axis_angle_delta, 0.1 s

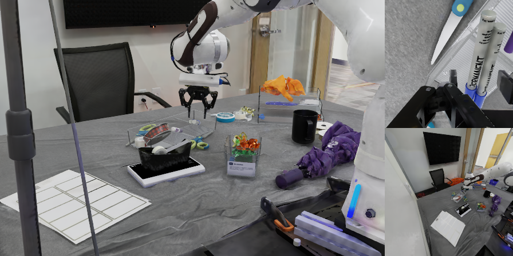R 768 -39 69, 11 -2 -99, 62 78 5, 54. Camera -402 681 502, 81 -48 -33, -51 -86 0

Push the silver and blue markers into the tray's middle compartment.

position: 1.7 -0.1 -1.8; rotation: 0.42 -0.91 -0.01 1.9; gripper: 5.3
